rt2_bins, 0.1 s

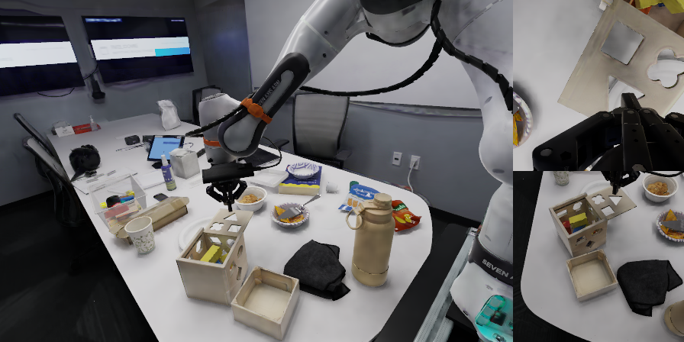R 617 167 176, 2 -1 -100, 51 86 1, 0. Camera 32 516 603, 71 -57 -42, -66 -75 -10

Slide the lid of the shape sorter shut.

0 133 120 128 128 128 114 255
